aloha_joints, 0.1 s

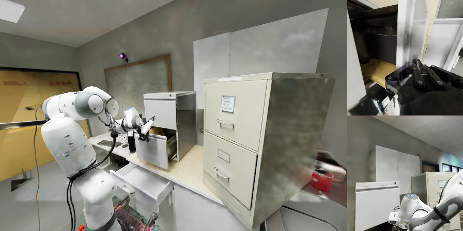R joints -2 -12 25 -141 -11 154 -62, 521 200 290, 44 1 -90, -90 -8 -44, 10. Camera -176 -552 734, 81 54 -23, 54 -84 -5
[-0.034, -0.207, 0.436, -2.453, -0.195, 2.681, -1.086, 0.11]

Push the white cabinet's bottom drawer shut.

[-0.112, -0.030, 0.469, -2.307, -0.419, 2.749, -0.901, 0.00]
